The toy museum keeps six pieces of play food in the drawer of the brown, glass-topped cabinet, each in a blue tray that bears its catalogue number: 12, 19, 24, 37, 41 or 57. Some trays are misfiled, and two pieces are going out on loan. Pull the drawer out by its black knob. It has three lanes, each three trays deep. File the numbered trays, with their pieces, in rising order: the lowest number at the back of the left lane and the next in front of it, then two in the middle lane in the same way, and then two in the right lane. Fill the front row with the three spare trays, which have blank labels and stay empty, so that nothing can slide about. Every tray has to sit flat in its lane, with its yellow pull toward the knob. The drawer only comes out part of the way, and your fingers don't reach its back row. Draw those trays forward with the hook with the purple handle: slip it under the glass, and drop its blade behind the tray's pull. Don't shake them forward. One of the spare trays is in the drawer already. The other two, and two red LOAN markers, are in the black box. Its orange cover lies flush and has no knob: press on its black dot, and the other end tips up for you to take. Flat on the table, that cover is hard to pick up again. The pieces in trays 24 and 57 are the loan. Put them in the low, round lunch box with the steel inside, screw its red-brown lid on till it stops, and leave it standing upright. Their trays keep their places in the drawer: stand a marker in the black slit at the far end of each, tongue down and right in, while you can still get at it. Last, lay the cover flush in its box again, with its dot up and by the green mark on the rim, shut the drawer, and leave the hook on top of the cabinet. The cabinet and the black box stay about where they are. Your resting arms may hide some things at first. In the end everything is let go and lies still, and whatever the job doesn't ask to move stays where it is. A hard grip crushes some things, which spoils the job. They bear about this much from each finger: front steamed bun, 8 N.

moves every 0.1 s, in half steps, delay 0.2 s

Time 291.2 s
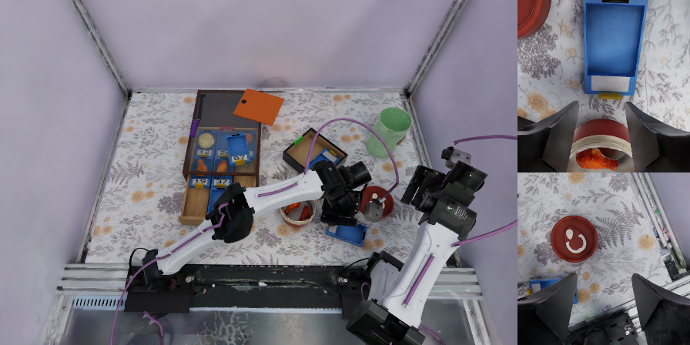C560 R606689342530572563591500458064 L557727341541590486466501406054

L494500498
L496498502
hold
hold
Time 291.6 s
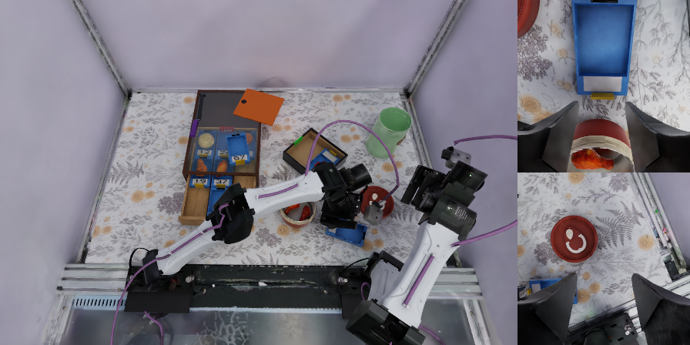C560 R606689342530572563591500458064 L557727339539591484465499406054

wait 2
L499510502
L500522500
L500524500
L508512505504502493500
L516500508505502489500
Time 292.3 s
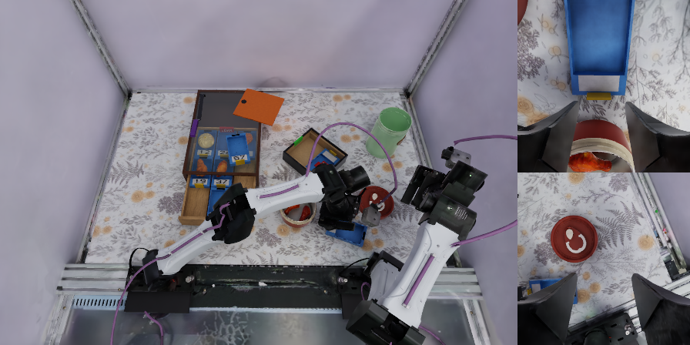C560 R606689342530572563591500458064 L555731339536592483465496406054

L518498509505500489500
L519492507505500489500
L519492507506500487500
L517494506505500489500
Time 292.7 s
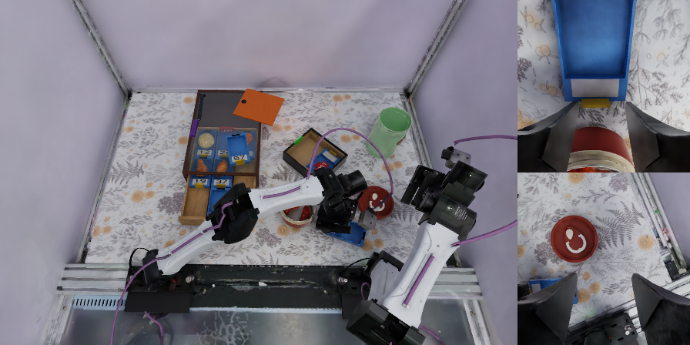C560 R606689342530572563591500458064 L554736338535592482465495407054

L515494507504500490500
L516494508504500490500
L515494507504500490500
L516492505504500490500
